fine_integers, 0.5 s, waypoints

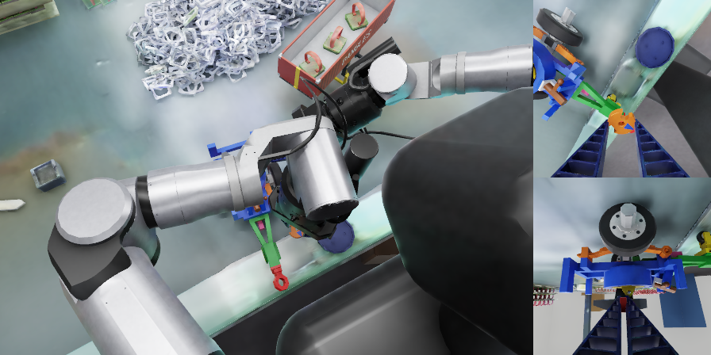R 385 -25 132, 11 77 -63, -99 16 3, 8. L 225 13 166, -1 0 -100, -86 -51 1, 33. Camera 92 151 918, 31 -17 -94, -48 -88 0
38519,-2540,13160,-15263,18223,7521,776,22495,1297,16596,27266,-15555,-94,3314

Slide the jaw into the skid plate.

38521,-2543,13159,-15262,18224,7517,0,26070,1566,19427,29677,-10154,-85,0
